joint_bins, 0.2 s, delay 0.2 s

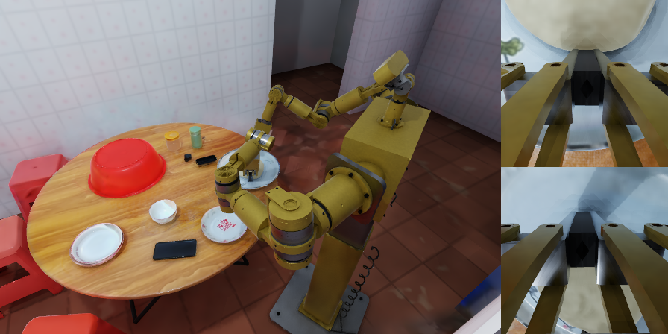R joints -45 77 85 -72 24 100 77, 580 -186 34, 21 26 -94, -81 -50 -31, 0. L joints 11 96 3 -59 -72 66 -29, 478 -37 30, 20 -29 -94, -82 -57 0, 0. Camera -124 826 982, 44 -63 -64, -82 -57 0

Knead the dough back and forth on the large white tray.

129 128 128 131 127 127 127 0 128 128 128 129 128 128 129 0
